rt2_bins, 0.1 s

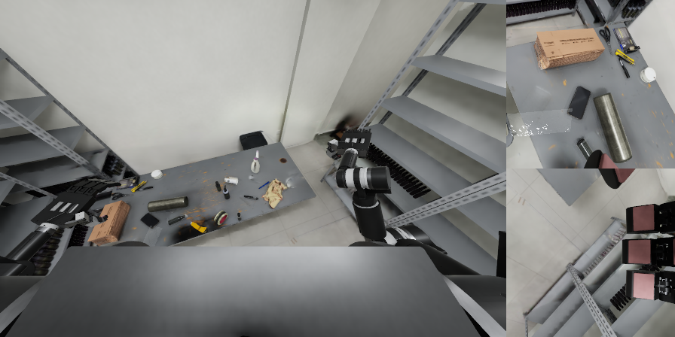R 626 -487 660, 76 15 -63, 16 -99 -4, 40, tips -23 92 160, -33 131 159, -39 153 137, -35 171 109. L 375 738 509, 42 -65 -63, -71 -67 21, 122, tips -34 -91 164, 68 -223 214, 64 -250 188, 62 -267 155. Base. Camera 113 -3 1205, 61 -1 -79, 0 -100 1

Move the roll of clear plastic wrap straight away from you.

0 128 128 128 128 128 128 171 128 128 128 128 128 128 128 128 128 128 128 128 128 128 128 128 128 128 0 128 128 128 128 128 128 128 128 128 128 128 128 132 128 127
